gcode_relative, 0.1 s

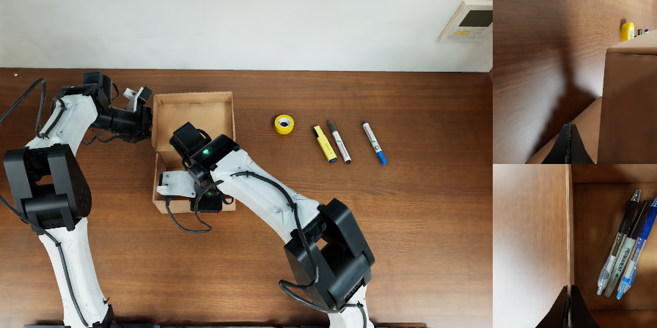R 297 73 94, 0 26 -96, 100 3 1, 2. L 495 184 78, 14 -77 -62, -6 -64 77, 0. Camera 44 -31 835, 43 0 -90, 1 -100 1

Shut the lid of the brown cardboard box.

T1 G91 G1 X0.0 Y0.0 Z0.0 A0.0 B0.0 C0.0 S0.0
T2 G91 G1 X1.0 Y0.3 Z11.6 A0.0 B0.2 C0.0 S0.0
